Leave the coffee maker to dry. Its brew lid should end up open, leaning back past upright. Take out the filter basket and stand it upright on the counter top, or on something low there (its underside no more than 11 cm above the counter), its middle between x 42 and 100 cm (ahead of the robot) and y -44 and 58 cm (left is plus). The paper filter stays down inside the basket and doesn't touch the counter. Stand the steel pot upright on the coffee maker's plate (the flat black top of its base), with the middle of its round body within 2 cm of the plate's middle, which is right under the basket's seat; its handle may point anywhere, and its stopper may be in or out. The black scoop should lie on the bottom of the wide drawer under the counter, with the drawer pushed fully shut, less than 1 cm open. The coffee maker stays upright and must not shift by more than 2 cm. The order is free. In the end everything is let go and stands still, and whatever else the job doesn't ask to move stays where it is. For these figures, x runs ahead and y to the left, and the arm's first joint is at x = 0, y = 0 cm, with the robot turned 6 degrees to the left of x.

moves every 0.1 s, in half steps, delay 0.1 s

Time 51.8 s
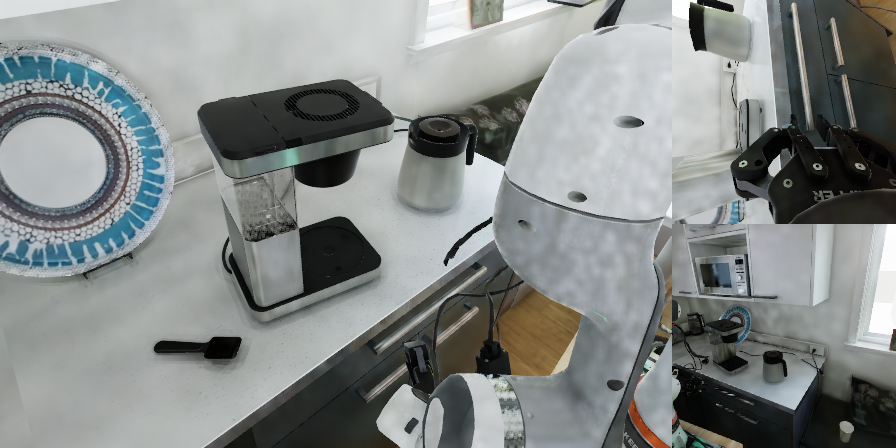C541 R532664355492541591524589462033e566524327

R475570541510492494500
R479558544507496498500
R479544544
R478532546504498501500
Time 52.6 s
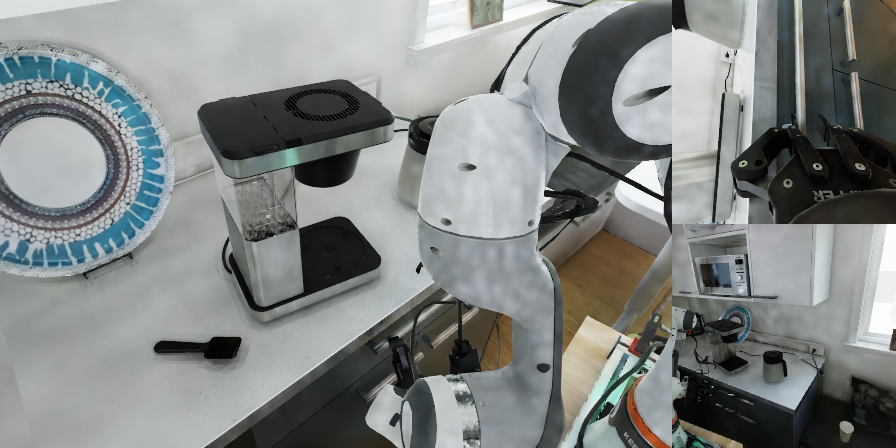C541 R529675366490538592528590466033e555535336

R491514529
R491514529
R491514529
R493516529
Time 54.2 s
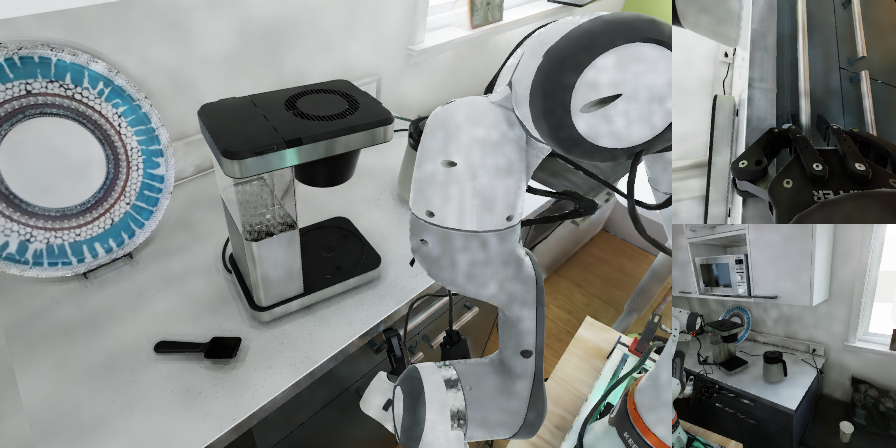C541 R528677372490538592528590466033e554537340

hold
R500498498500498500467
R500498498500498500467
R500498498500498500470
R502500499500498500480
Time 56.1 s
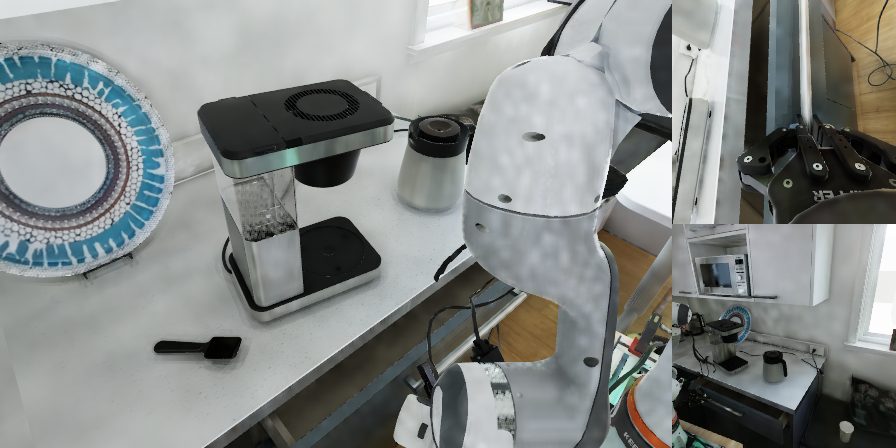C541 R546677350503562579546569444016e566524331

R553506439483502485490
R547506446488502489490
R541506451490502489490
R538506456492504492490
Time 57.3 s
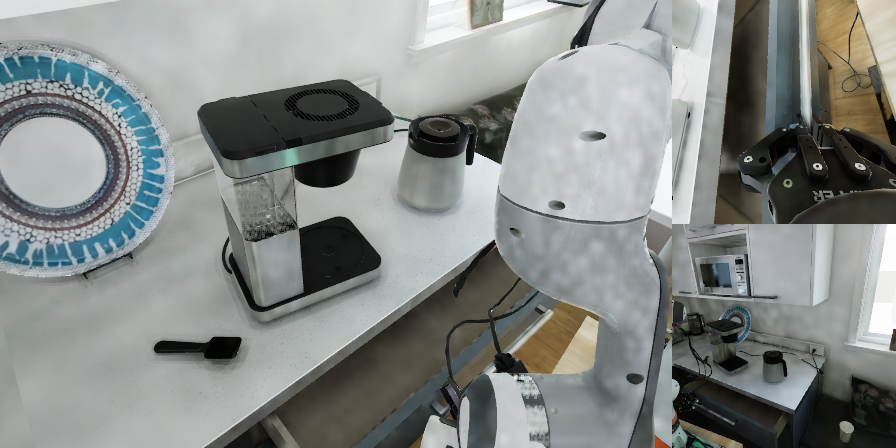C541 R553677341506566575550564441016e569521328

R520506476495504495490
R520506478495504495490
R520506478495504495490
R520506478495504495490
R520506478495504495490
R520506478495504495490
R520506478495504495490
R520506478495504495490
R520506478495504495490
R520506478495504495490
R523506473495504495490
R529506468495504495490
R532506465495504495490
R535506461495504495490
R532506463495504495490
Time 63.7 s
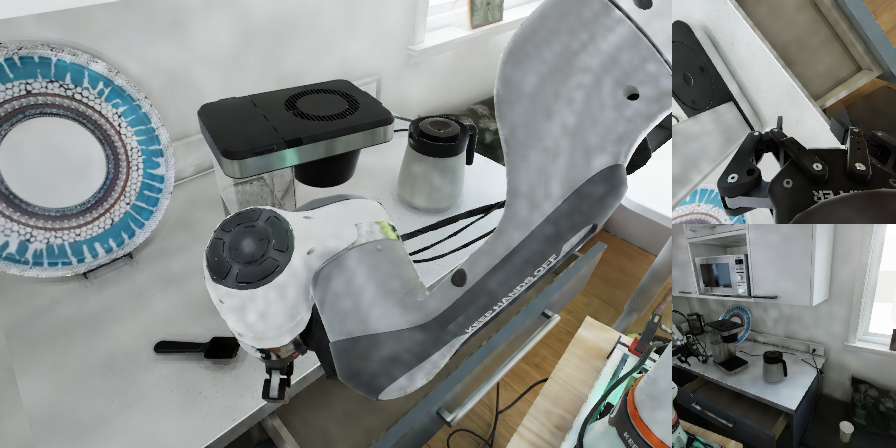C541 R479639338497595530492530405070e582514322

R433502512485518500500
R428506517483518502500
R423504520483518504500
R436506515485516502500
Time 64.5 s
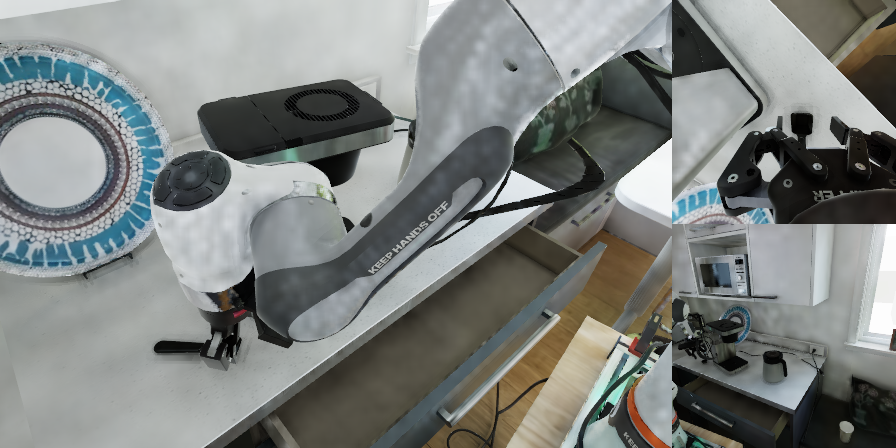C541 R463639346493597521480520404070e574520333

R467508502490510499500
R471506499492508498500
R476506498492508498500
R478506497492508498500
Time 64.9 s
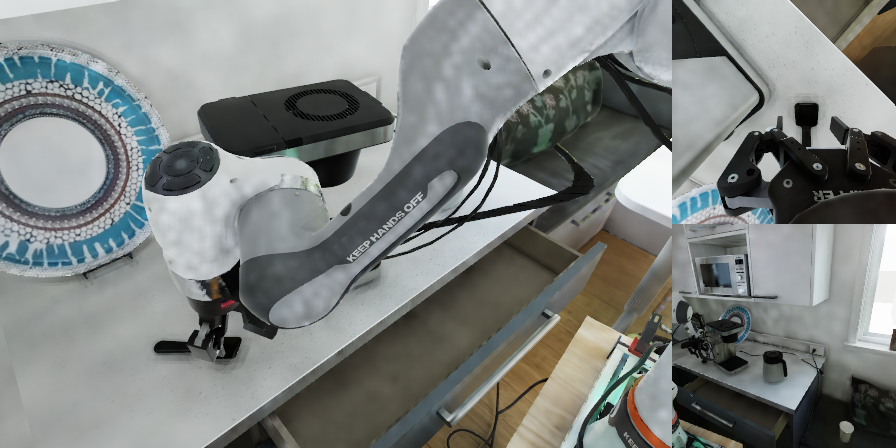C541 R459639349492598519477517404070e571522336

R480506497492508498500
R481506495492508498500
R484504492495506497500
R488504489495506497500
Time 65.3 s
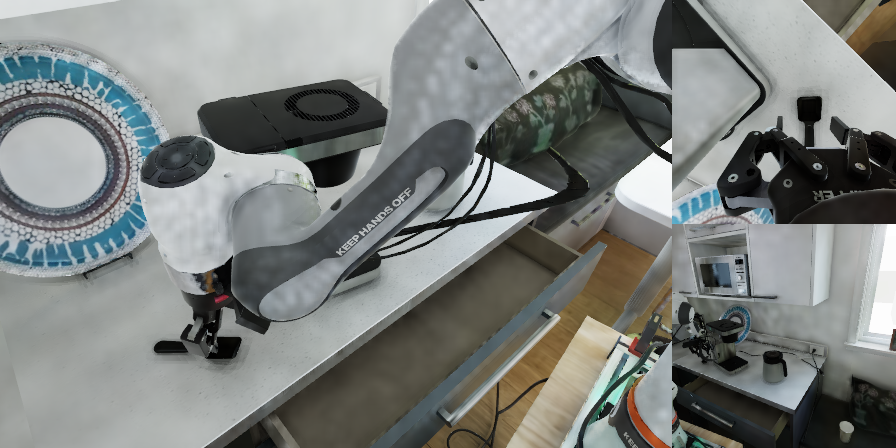C541 R457640350491598518475515404070e570524337

R493504486495504495500
R496504484495504495500
R498502485495504495500
R498502485495504495500
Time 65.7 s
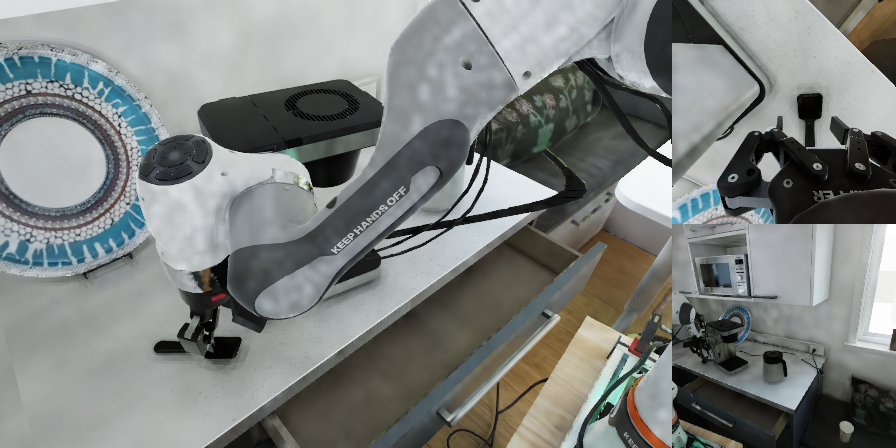C541 R456640351491598518475515404070e569524338

R498502483497504495500
R498502483
R499500487
R501500494
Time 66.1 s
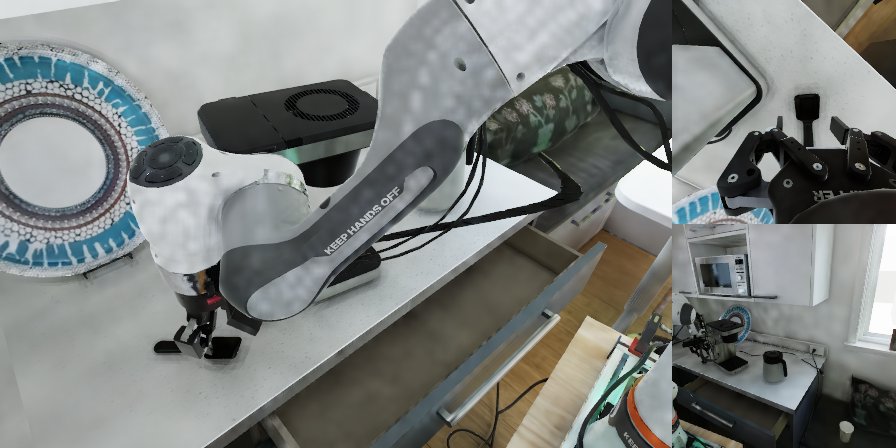C541 R456640348494598517474514405070e568525338

hold
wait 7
R501516502
R501534502
R501550502
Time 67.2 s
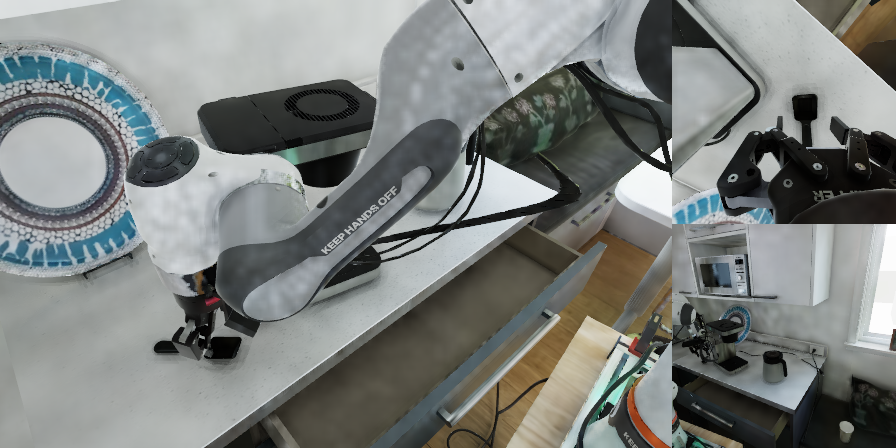C541 R456641349494599516473514405070e568526339

R500556502
R496548501
R494542499503496505500
R492534498503496505500
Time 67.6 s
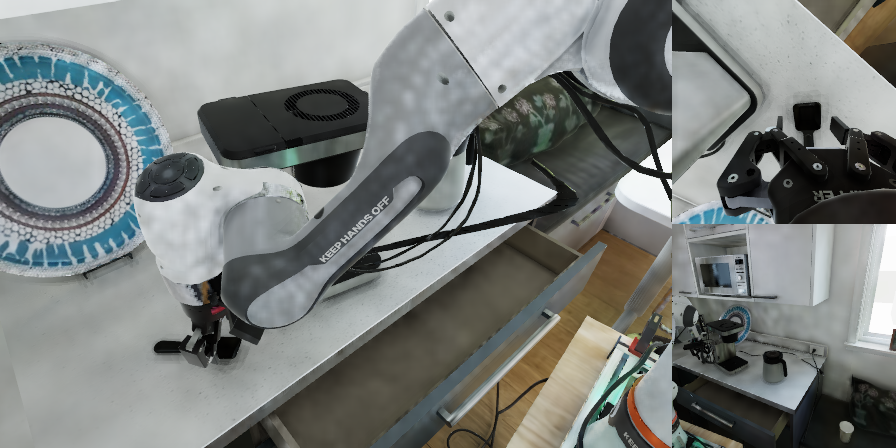C541 R457648349496599514473512405070e566528340

R492530500505496505500
R494524500505496505500
R494522500505498505500
R494522499505498503500
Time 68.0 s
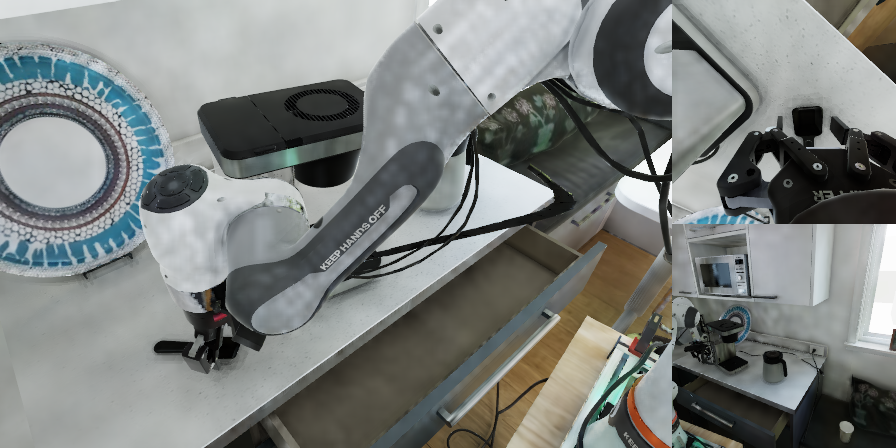C541 R457651349496599513473512404070e564529342

R494524500505498503500
R492524498507496504500
R492518500505496505500
R492512500505496505500
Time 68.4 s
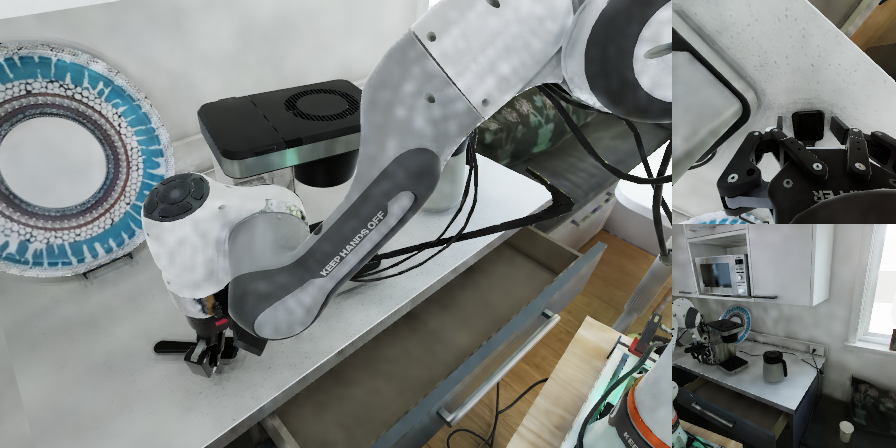C541 R457654349496599514473512404070e563530342

R492508500505498505500
R492506500505498505500
R492504500505498505500
R496504499505498503500
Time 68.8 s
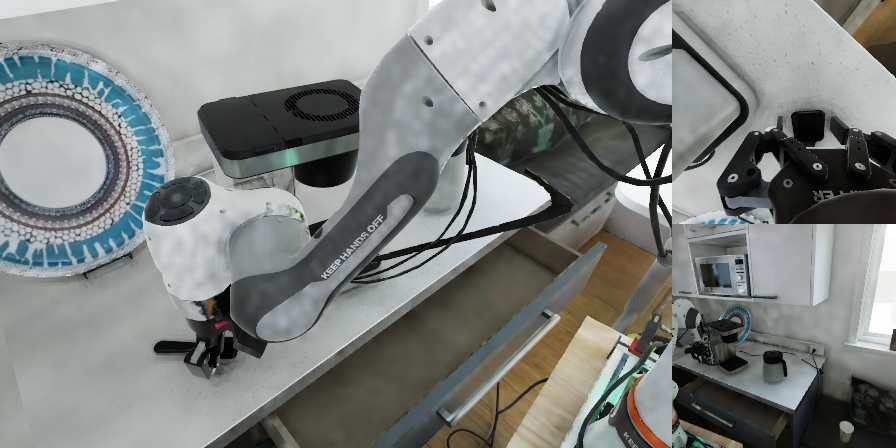C541 R456654349494599515474513404070e563530342

R498504500
hold
hold
hold
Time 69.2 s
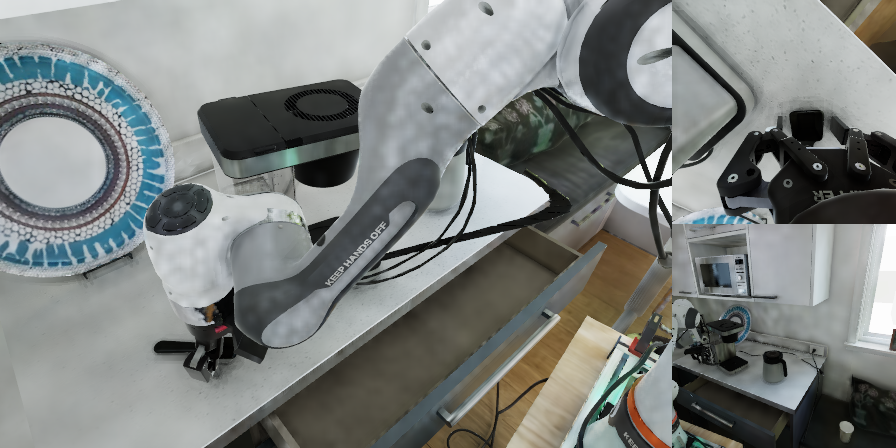C541 R456655349494598516474514404070e563530341

hold
R502498500500500500460
R502498500500500500460
R502498500500500500460
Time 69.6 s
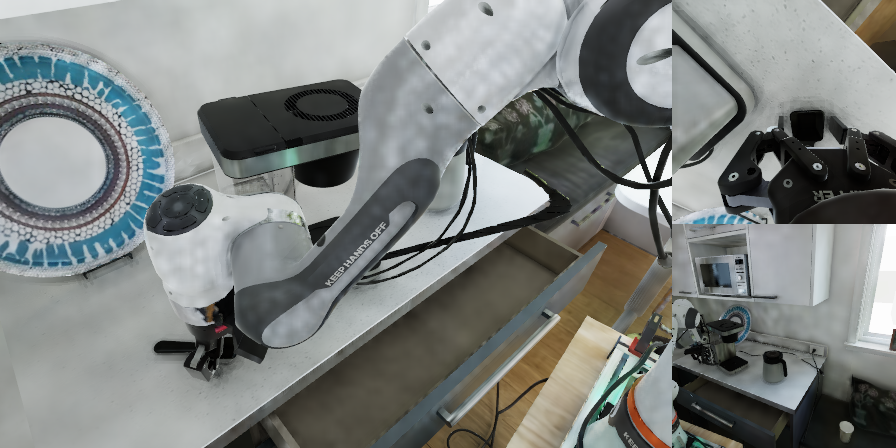C541 R456655349494598516474514404052e563530341

R502498500500500500460
R502498500500500500460
R502498500500500500460
R499468487500504500460
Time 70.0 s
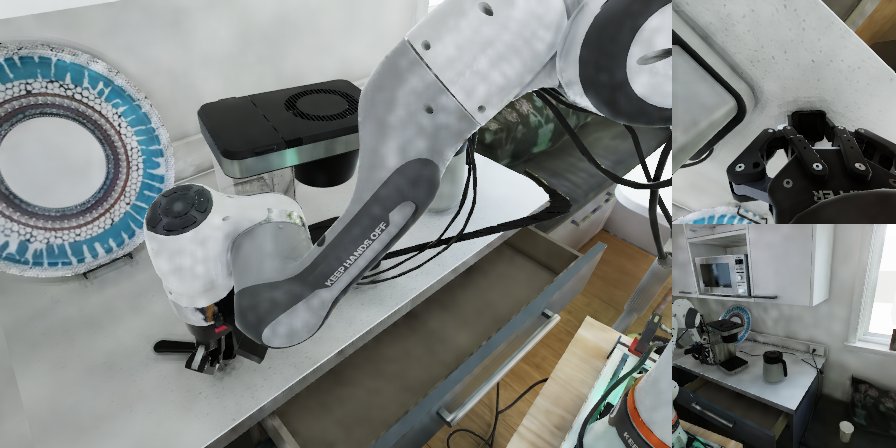C541 R456655349494598516474514404044e563530341

R496438474498508501460
R503432457497524503490
R514434444495538503490
R530452439493548502490
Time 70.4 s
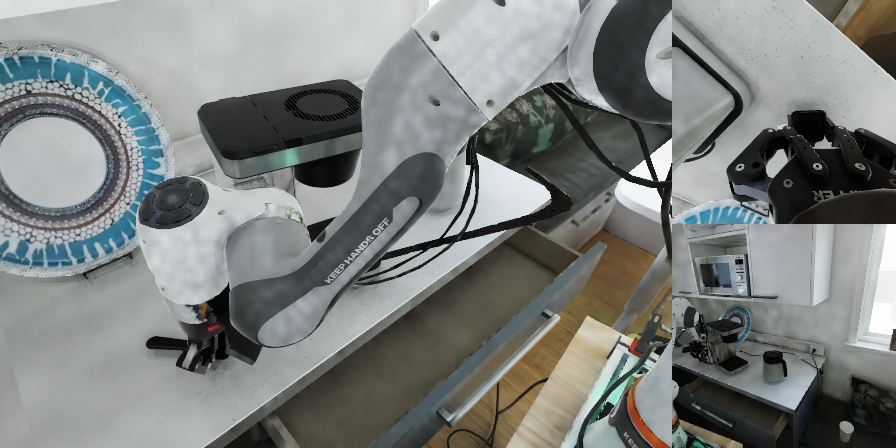C541 R454648345491598516466512407044e564528339

R540470438492550500490
R547482444492552500490
R550488449492554500490
R554488458492554500490
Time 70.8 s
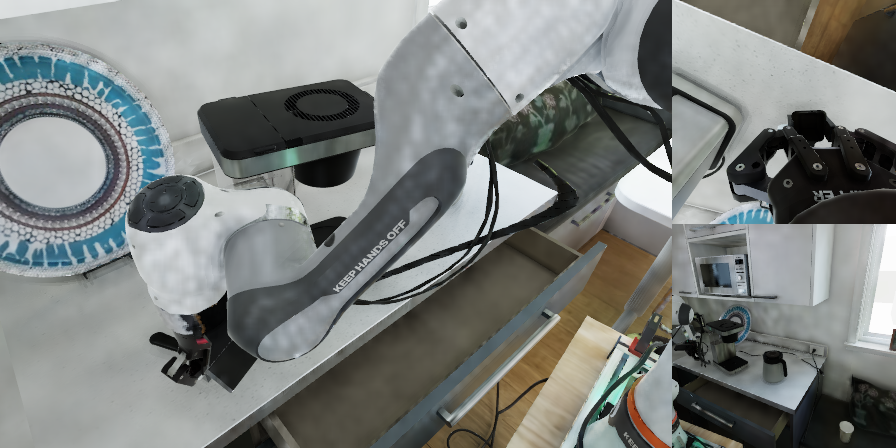C541 R458646337493599514443508418044e567524334

R554488464491556502490
R557488471493556502490
R557488477493554502490
R560490482493554502490
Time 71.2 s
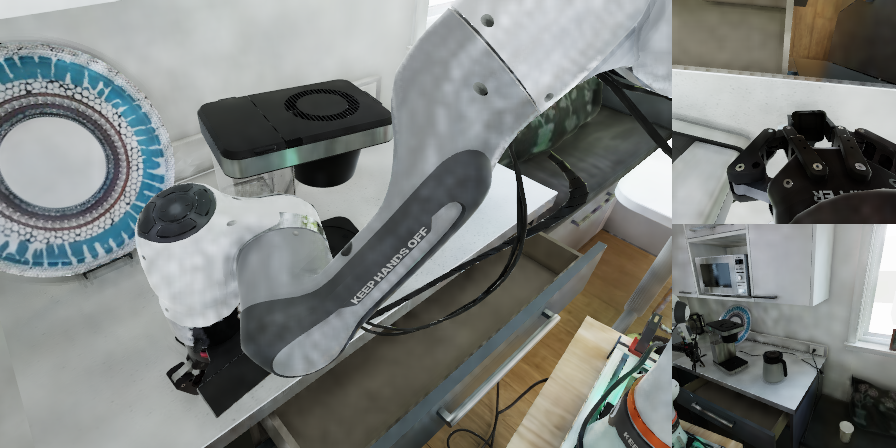C541 R464646332495599513423505436044e570522331

R561490487493554504490
R564492491493554504490
R566492494493554504490
R569492497493556502490
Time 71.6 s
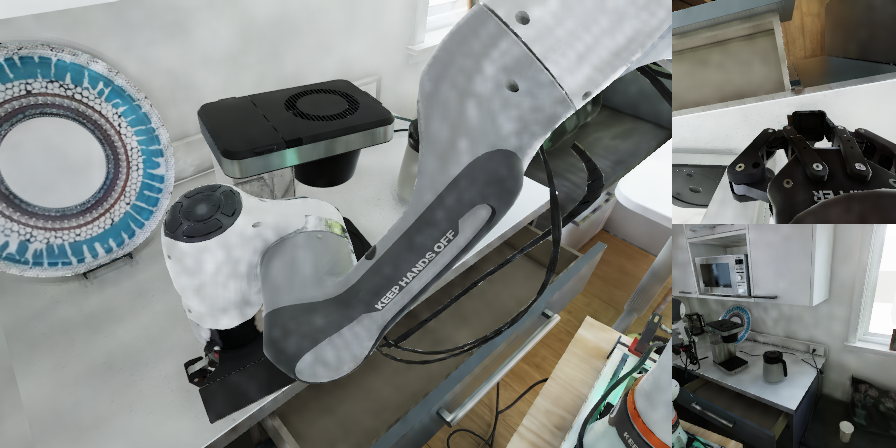C541 R473646331497599511408501461043e575518327

R568492499495556503490
R570492501495556503490
R569494503495554505490
R569494503493554504490
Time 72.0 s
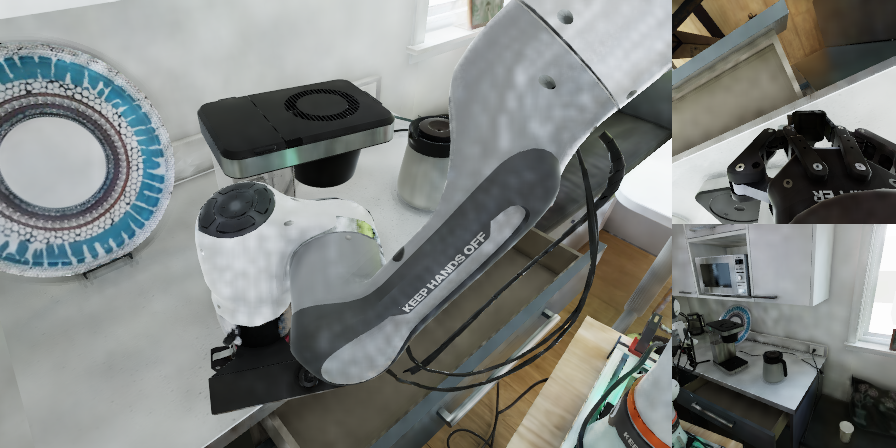C541 R480646332498599510401500484043e580515324

R571494506493554504490
R570494507493556504490
R568494507495556505490
R568494507495554505490
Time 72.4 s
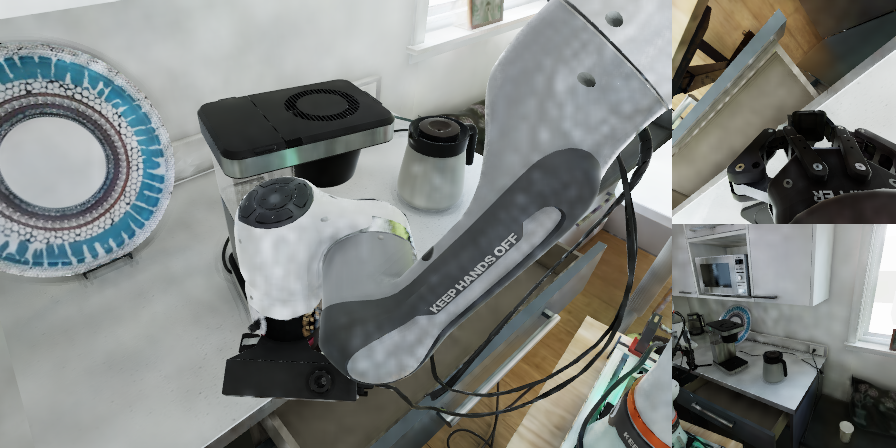C541 R490647333499600507401498515043e586513319

R568494507495554505490
R568494507495554505490
R568494509495556505490
R548494506495540503490
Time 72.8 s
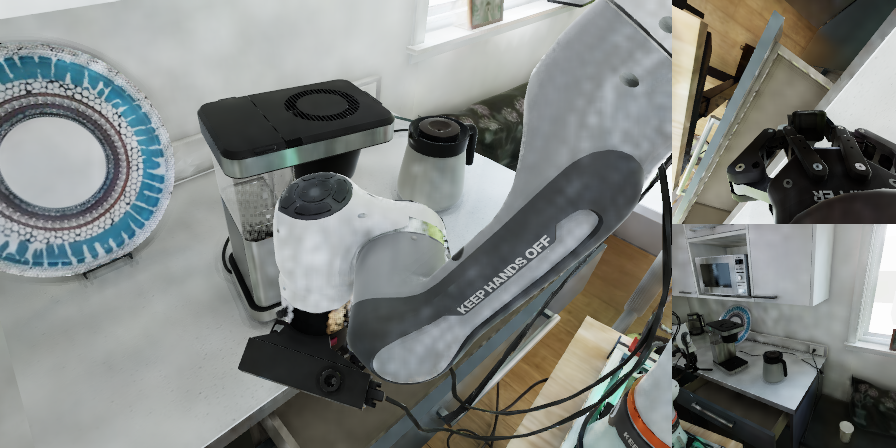C541 R499647335499600506408497540043e592511315

R544494505495536503490
R540494504495534503490
R538496503495534503490
R528496503497526503490
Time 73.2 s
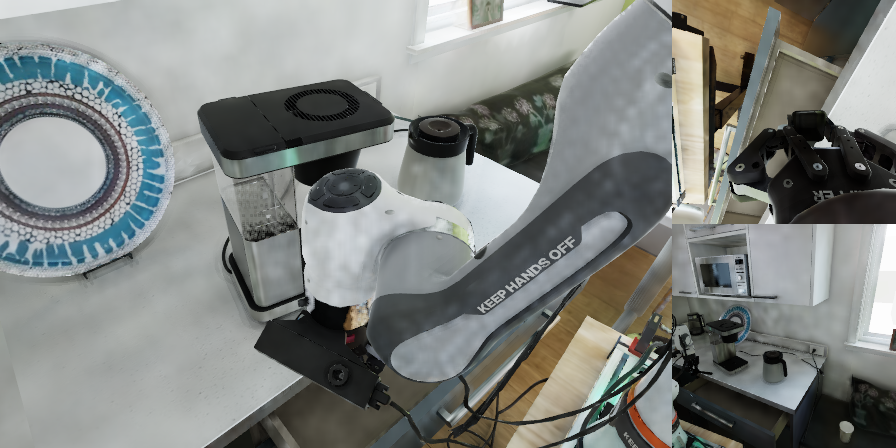C541 R505648336499600505416496554043e596510312

R524494502497522503490
R521494499495520503490
R523496500496520501490
R522496502496520501490
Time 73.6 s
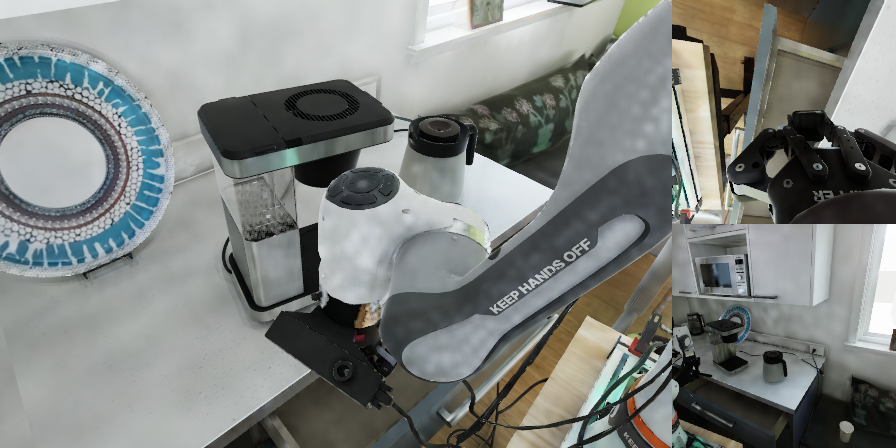C541 R508648336498600504421496561043e598510310

R522496502496520501490
R520496501495520503490
R513494499497514503490
R509494498498510501490
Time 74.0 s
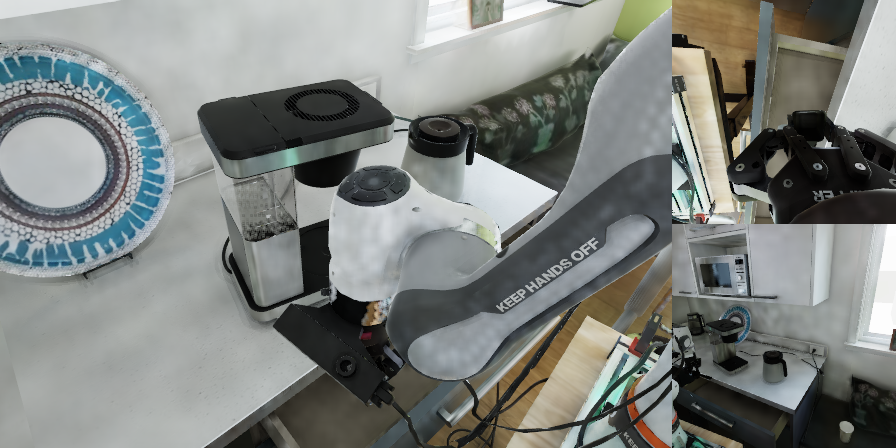C541 R510648337498600504426496567043e600509309

R503494497498506501490
R501496496
R501496496
R501496494
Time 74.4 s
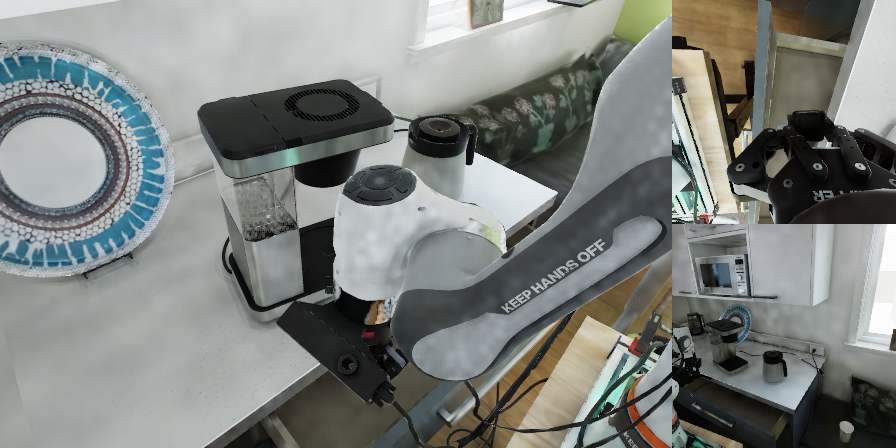C541 R511648337498600504427496568043e600509308

R501496496
R501496496
hold
hold
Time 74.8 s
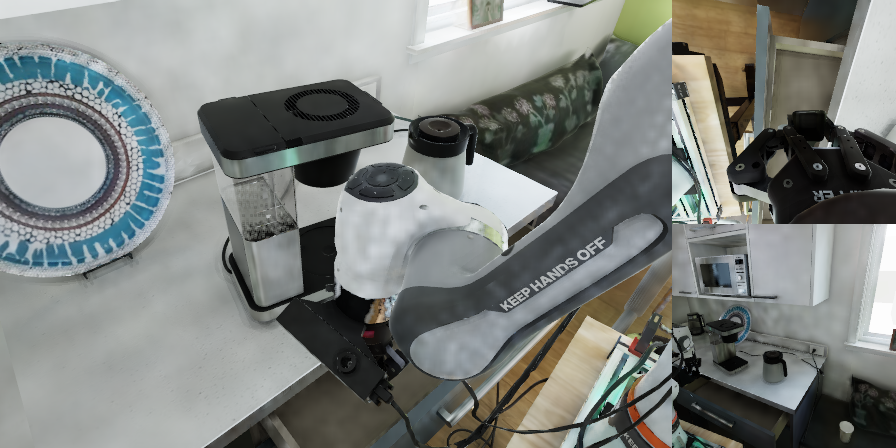C541 R511647336497600503428496570043e601509307

hold
hold
hold
hold
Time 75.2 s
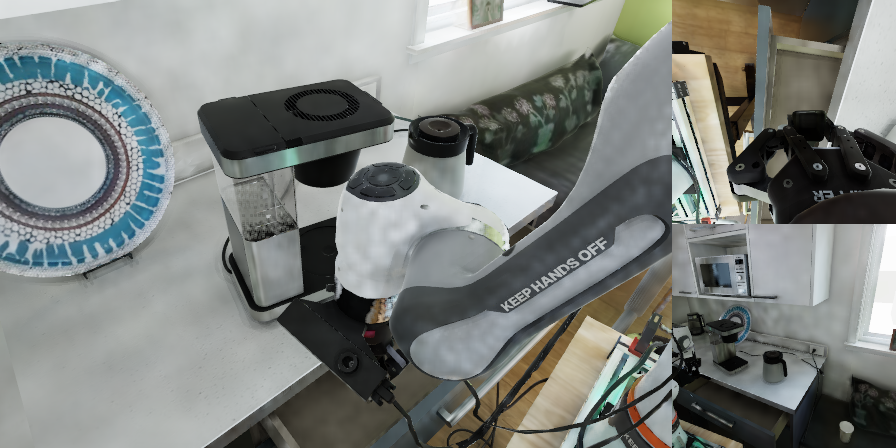C541 R511647336497600503428496569043e601509307

hold
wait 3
R498530500501500502490
R498560500505502503490
R498588500509502506490
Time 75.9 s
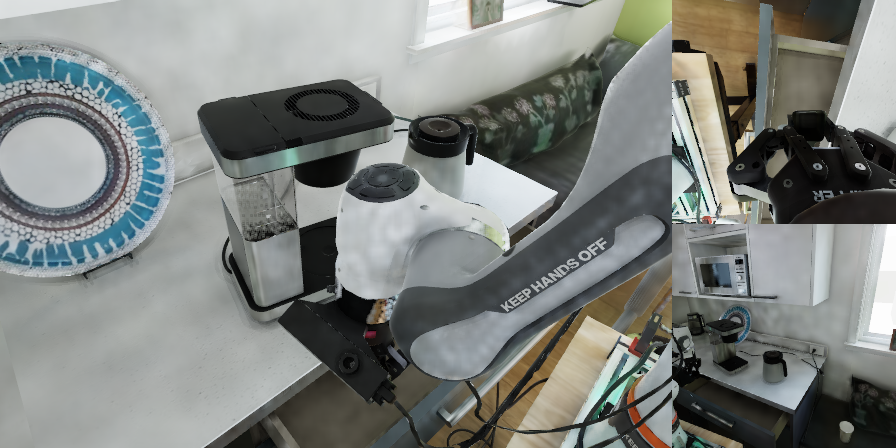C541 R511648336497600503428496569043e599510308

R499586498507502506490
R496596493502496507490
R490600491502490507490
R488598491502488507490
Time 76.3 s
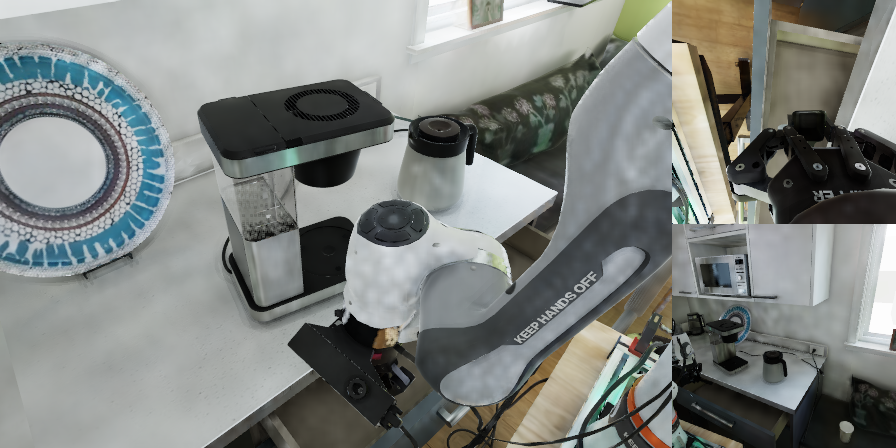C541 R513659338496599510426490566043e593511315

R487592484499476504490
R486584482493464502490
R480570482492456500490
R475560483494450499490
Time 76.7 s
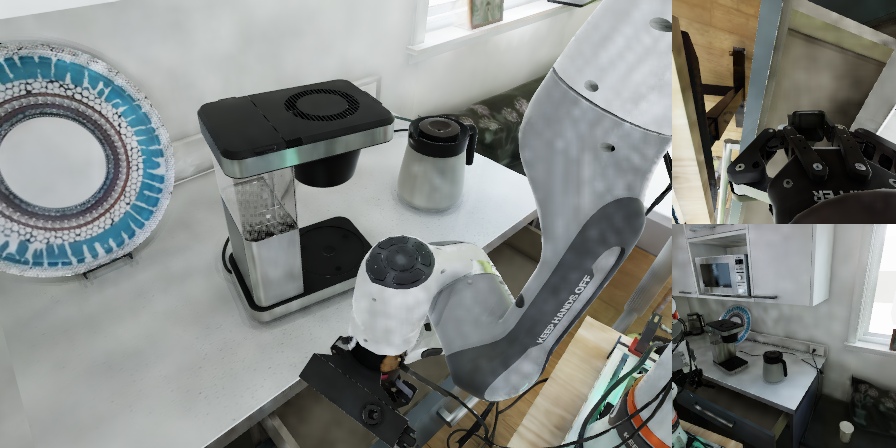C541 R514670338494599511415490552043e584514326

R475554483494446499490
R478550482495444497490
R482550483495442497490
R484550483495442497490
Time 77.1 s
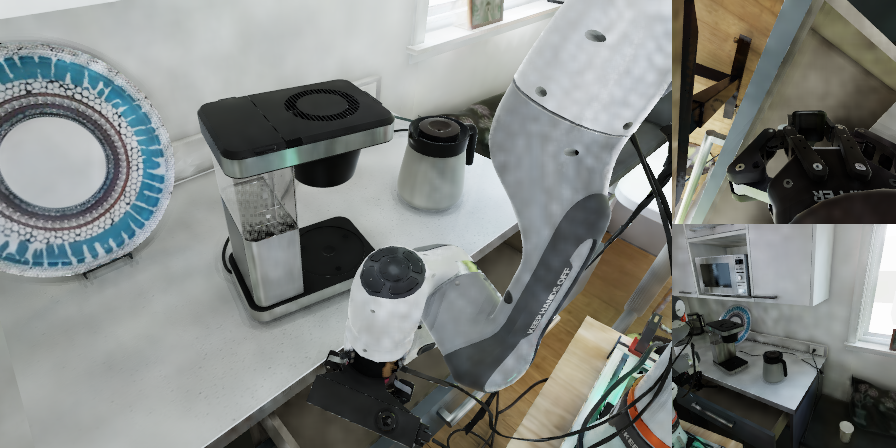C541 R512675338495599510404492528043e579517332

R485552484495440497490
R485552484495440497490
R485554484495440497490
R485554484495440497490
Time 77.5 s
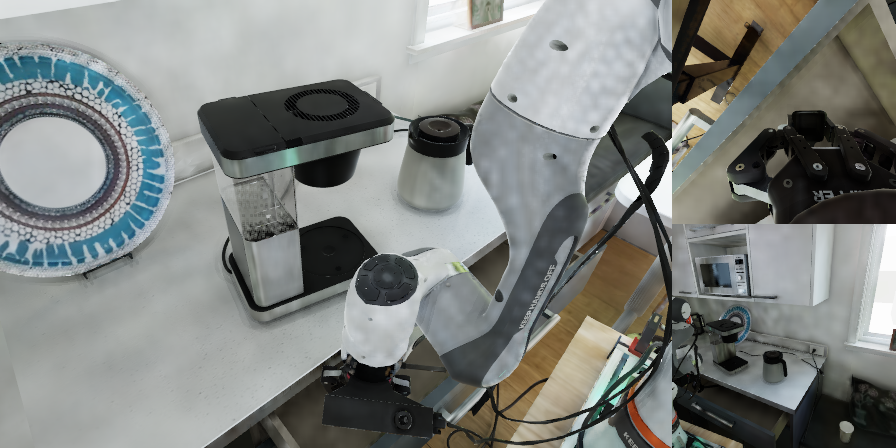C541 R512679339496600509400495503043e576520336

R485556484495440497490
R487560484495440497490
R484570490493452496490
R481578493491462496490
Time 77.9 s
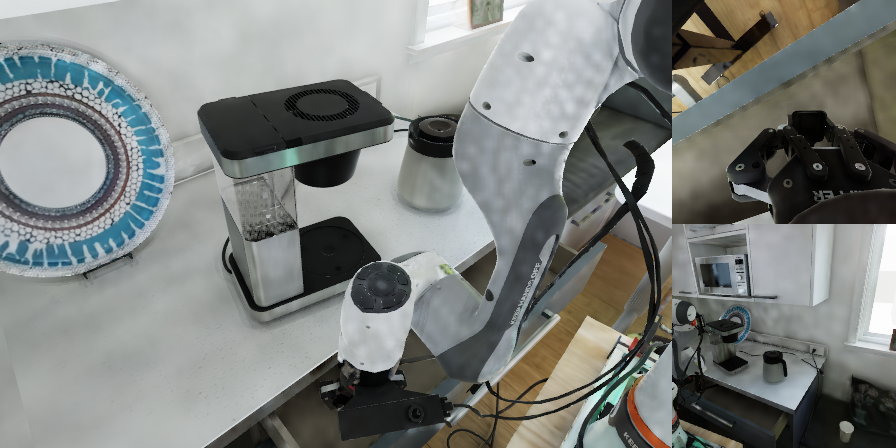C541 R511684340497600508403499475043e572525342

R484568490490476498490
R487554486492484498490
R492540483494490500520
R492528482496492501520
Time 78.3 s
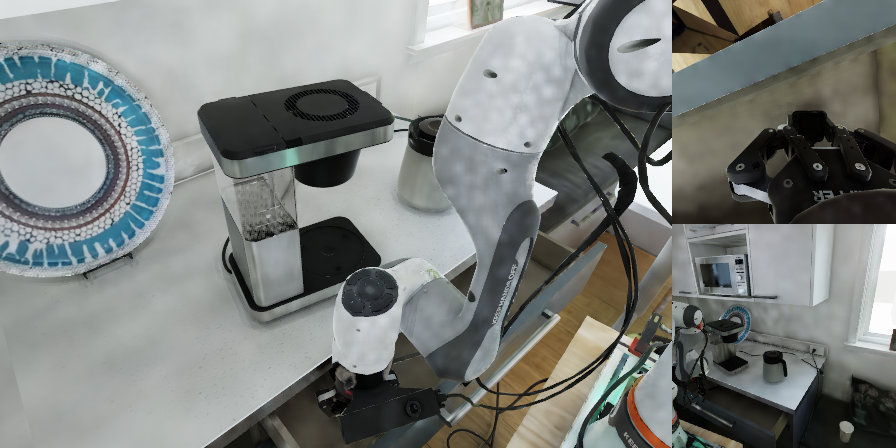C541 R510689340498600505405500469043e568528346

R496520484498494501520
R496518484498494501512
R510492492
R524462502
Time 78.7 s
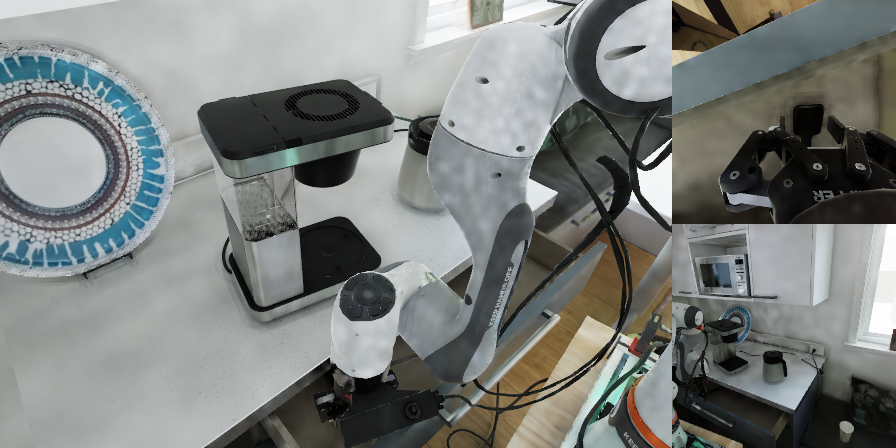C541 R509690339498600505406499466062e569528346

R525418492501498496500
R524378477505496489500
R516364461515490475500
R513366450524484463500
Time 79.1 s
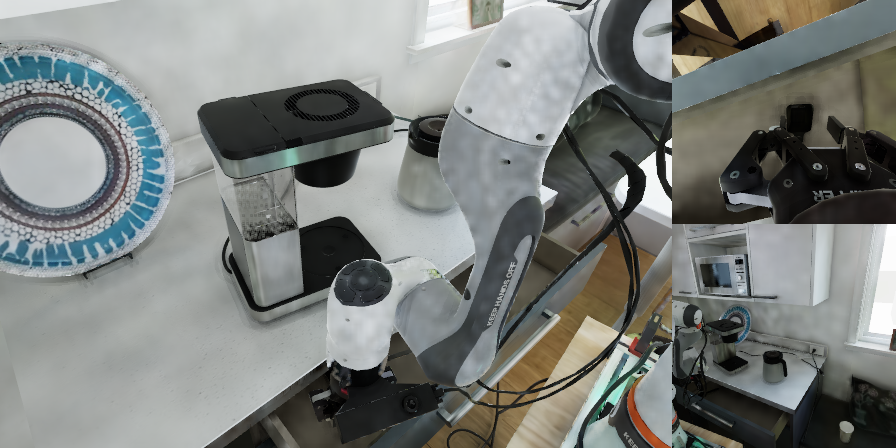C541 R507678335503600504407504464062e574523340

R508378442530480456500
R497388439528480454500
R496424458519486466500
R500456477508494477500
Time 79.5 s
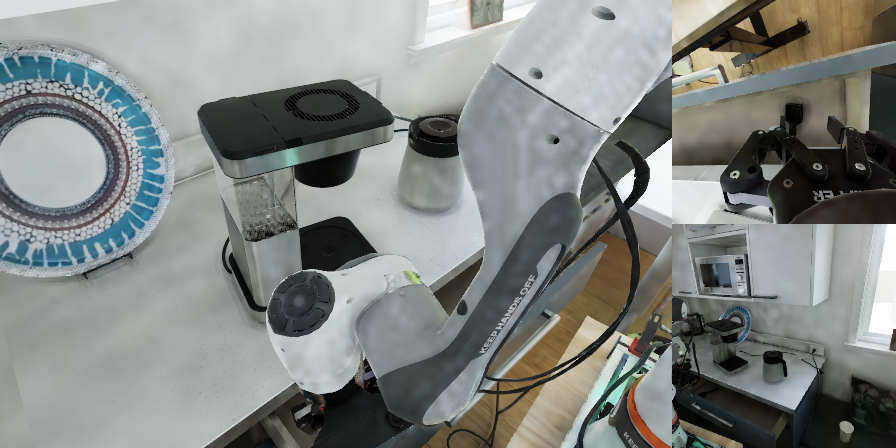C541 R505663326519596520414526457062e577518330

R512482495501500488500
R518496502496502491500
R518500501496502491500
R519500499496502493500
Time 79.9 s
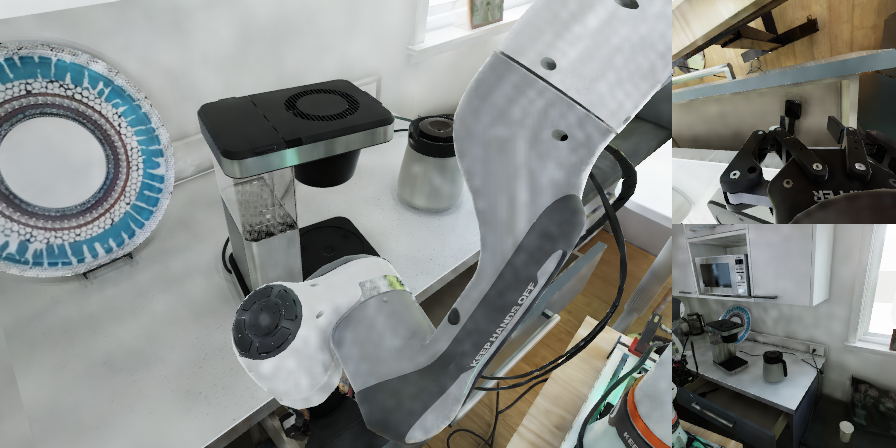C541 R506662326522595521415529456062e577517328

R513500499497502495500
R507498498
R504498499
hold
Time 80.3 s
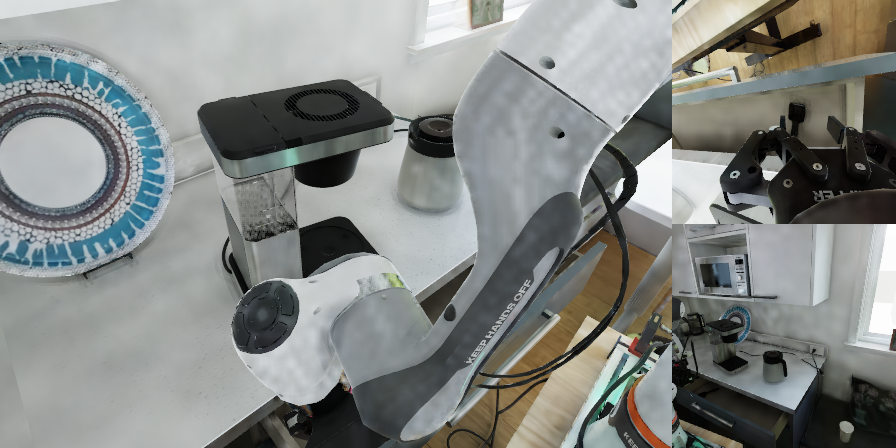C541 R507662326524595519415530457062e577517328

hold
hold
hold
hold
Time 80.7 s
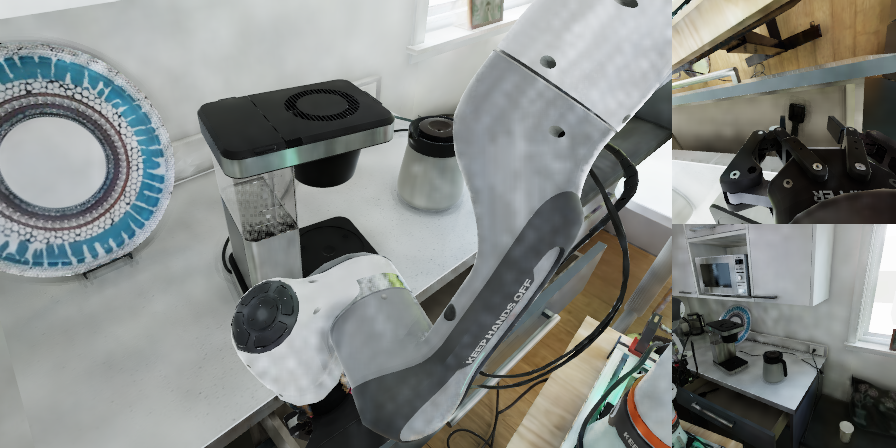C541 R507662326524595519415530457062e577517329

hold
R518498476503498497477
R536496454506494493477
R551494430508492492480
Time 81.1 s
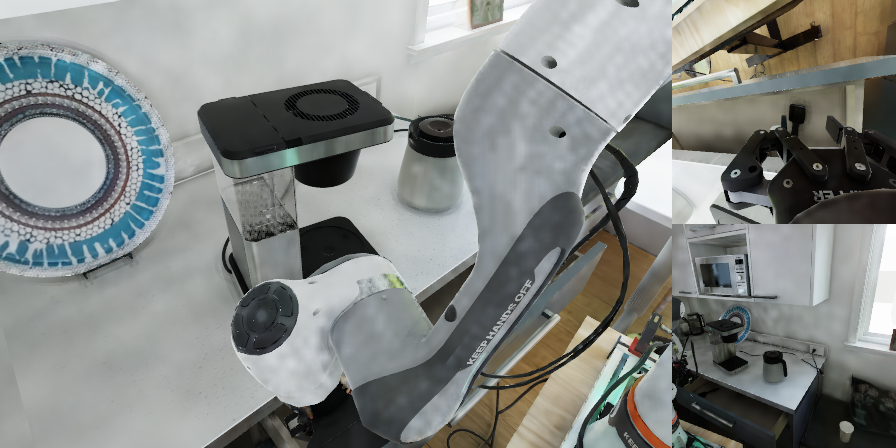C541 R509662322526595520417532455044e577517327

R546494441510494494490
R550490442512494495476
R553486445514494495477
R559484439516494494480
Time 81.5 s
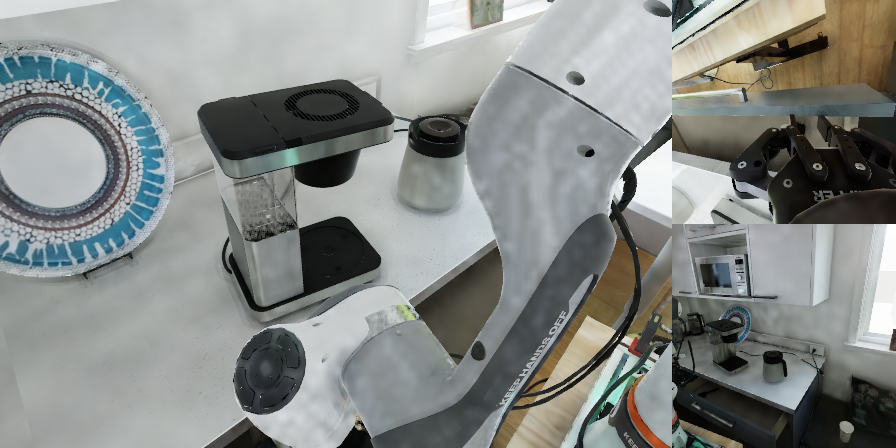C541 R516662312530593523421537452021e577517324

R547486454515496498490
R544508457516494496484
R541532461516492496485
R535538470514494495487
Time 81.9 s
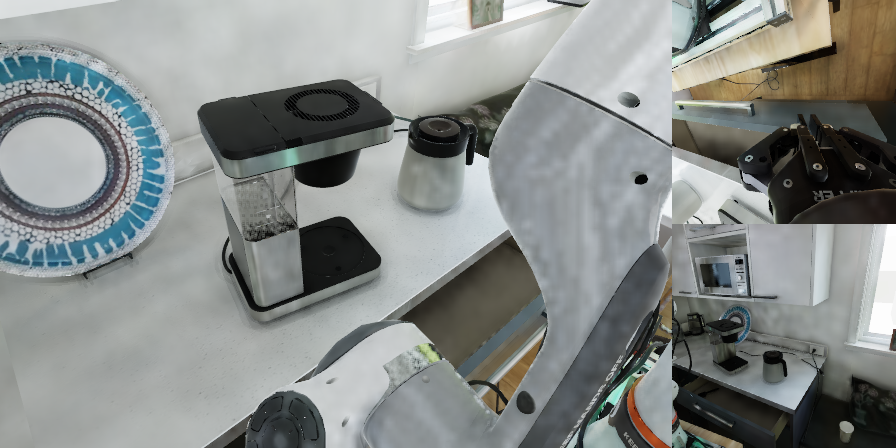C541 R522662304532590529424543451002e576517321

R516566485511494497500
R501586504509494496500
R490588514507496496500
R479588519505498497500
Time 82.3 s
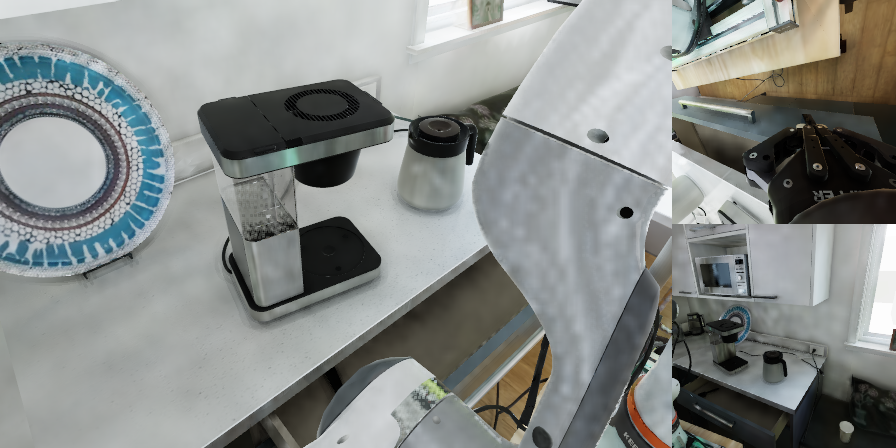C541 R525669303533588534427547450001e570520323

R467582523504500499500
R460560527506500501500
R458542529508500502500
R457526530507498504500
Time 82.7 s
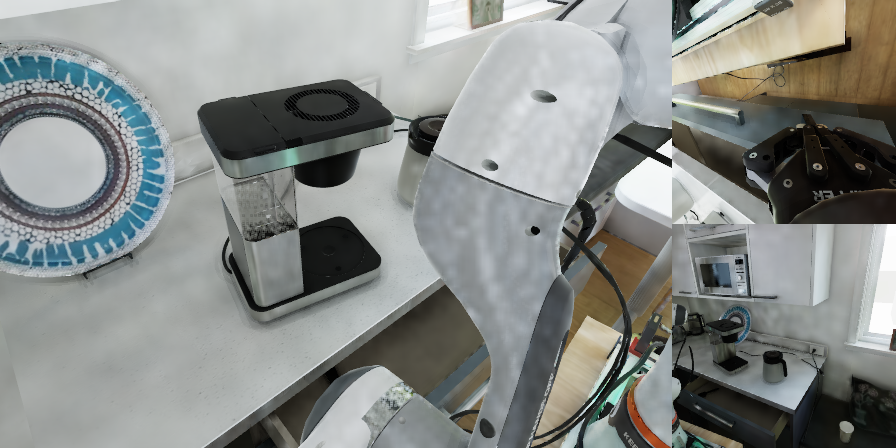C541 R522677307535587534428548450001e562527328

R459516533509498504500
R460514535509496506500
R460512537509496504500
R450516549515494508500
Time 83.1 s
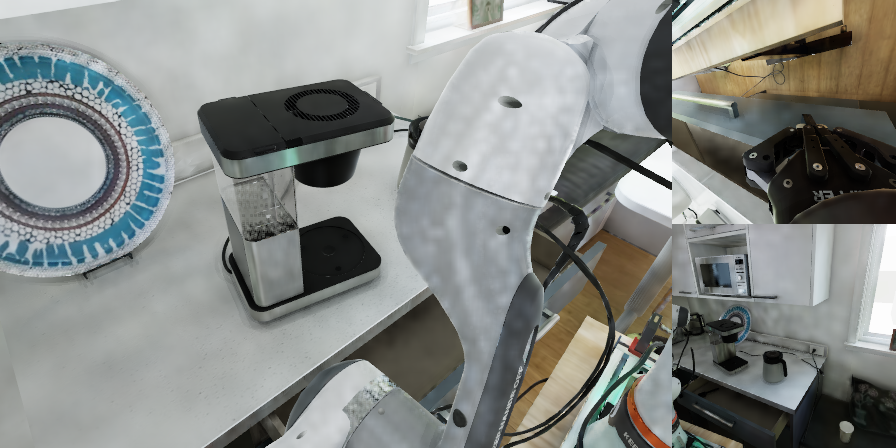C541 R518678311535587535428549451001e559529330

R438518565520494511500
R424524580525492515500
R415526590531492518500
R418528587531494518500
